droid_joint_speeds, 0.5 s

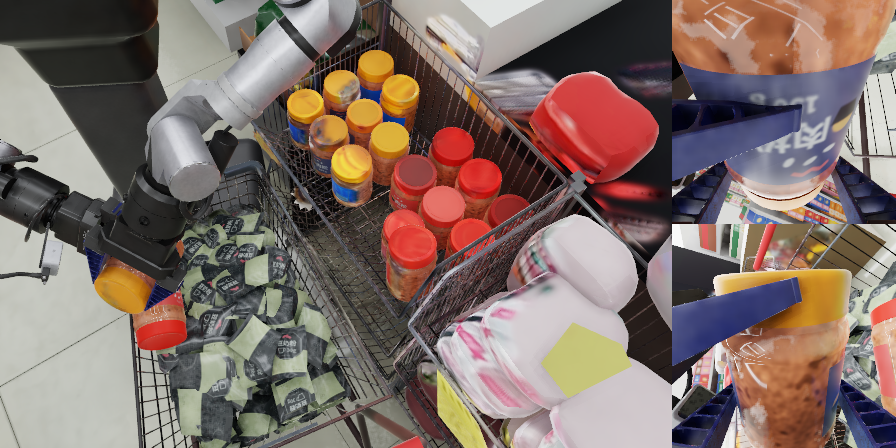R joints -27 -34 49 -110 -49 24 -32, 356 107 288, 45 83 -33, 11 -42 -90, 89. L joints 90 148 82 -113 -102 -24 41, 429 79 311, 31 -49 -82, 44 83 -33, 86. Camera 781 389 1142, -47 3 -88, 8 100 -1

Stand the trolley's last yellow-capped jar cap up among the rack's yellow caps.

[0.00, -0.01, 0.01, 0.00, 0.00, 0.00, -0.01, 0.58, -0.01, -0.01, 0.00, -0.01, 0.01, 0.00, 0.01, 0.00]
